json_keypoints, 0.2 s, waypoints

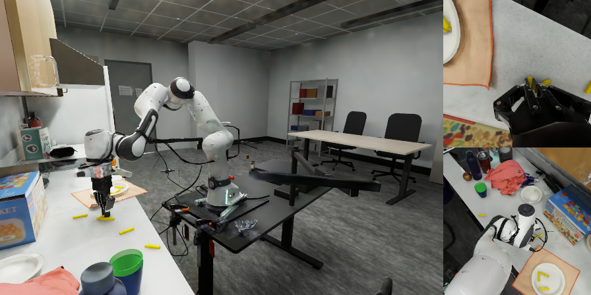R 557 -97 149, -1 0 -100, -15 99 0, 16. Camera 811 850 612, -68 -70 -21, -71 70 0
{"arm": {"points": [557.4, -97.2, 269.0, 559.3, -114.9, 149.0, 553.9, -79.3, 149.1]}}

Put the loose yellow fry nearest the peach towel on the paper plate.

{"arm": {"points": [557.2, -97.2, 271.4, 557.9, -107.0, 151.4, 554.9, -87.0, 151.4]}}
